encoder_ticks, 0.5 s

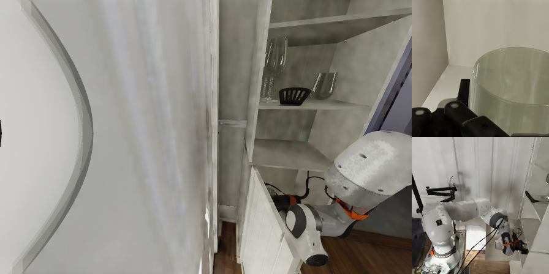R joints 28 93 -3 -71 -149 116 -4, 687 218 102, 98 0 -21, 0 -100 1, 75. Camera 122 561 704, 92 1 -38, 0 -100 -3
2367,3111,2010,1237,348,3366,1998,75

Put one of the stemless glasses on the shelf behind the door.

2368,3157,1996,1308,369,3405,1995,35
